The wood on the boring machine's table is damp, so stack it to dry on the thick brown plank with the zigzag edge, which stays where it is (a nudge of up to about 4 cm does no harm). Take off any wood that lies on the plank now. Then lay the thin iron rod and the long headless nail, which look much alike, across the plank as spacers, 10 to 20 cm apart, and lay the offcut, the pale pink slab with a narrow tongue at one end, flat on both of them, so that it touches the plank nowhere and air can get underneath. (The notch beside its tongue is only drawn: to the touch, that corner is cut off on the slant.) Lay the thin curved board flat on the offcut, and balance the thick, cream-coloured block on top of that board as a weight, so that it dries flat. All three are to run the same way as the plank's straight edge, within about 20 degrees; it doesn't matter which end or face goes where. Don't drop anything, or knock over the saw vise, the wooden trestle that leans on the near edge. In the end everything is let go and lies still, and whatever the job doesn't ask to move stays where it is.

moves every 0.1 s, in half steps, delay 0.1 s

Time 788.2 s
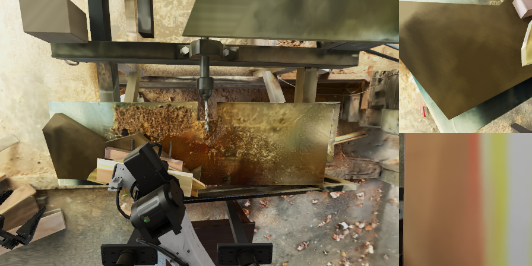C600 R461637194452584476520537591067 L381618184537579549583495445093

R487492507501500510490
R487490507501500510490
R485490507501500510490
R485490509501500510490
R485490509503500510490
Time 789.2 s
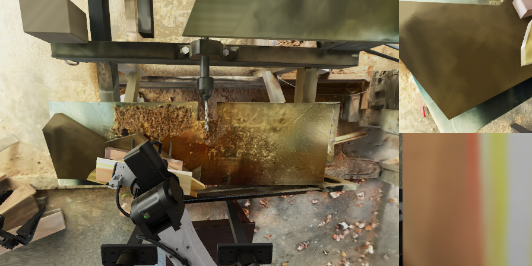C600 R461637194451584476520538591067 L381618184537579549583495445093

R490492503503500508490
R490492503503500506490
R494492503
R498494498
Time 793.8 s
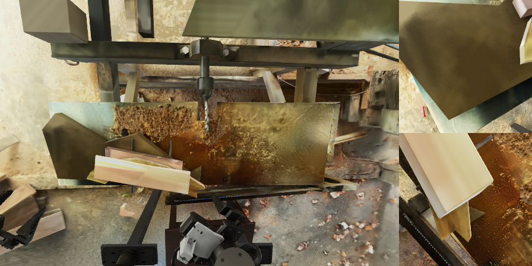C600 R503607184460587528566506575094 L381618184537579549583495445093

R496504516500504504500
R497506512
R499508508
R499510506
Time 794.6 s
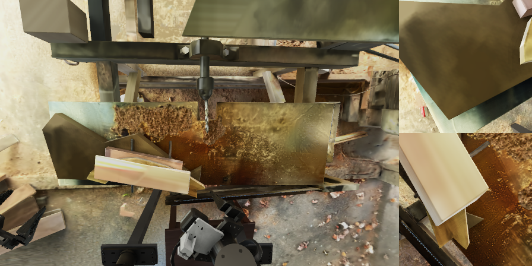C600 R502607186459586529567507574094 L381618184537579549583495445093

hold
hold
hold
hold
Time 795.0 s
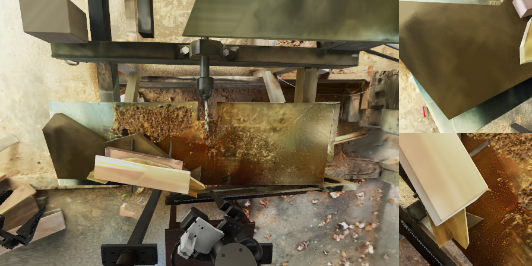C600 R503608186459587529567507574094 L381618184537579549583495445093

hold
hold
hold
hold
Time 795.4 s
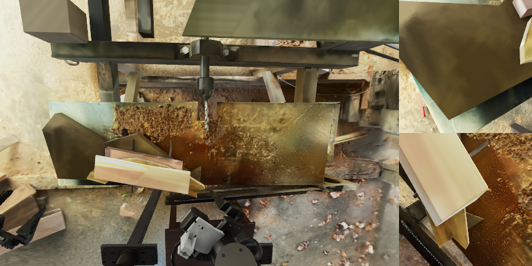C600 R503608186459587529567507574094 L381618184537579549583495445093

hold
hold
hold
hold
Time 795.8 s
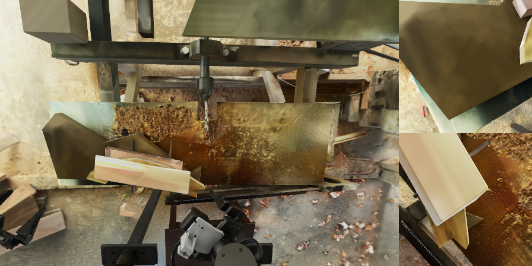C600 R503608186459587529567507574094 L381618184537579549583495445093

done
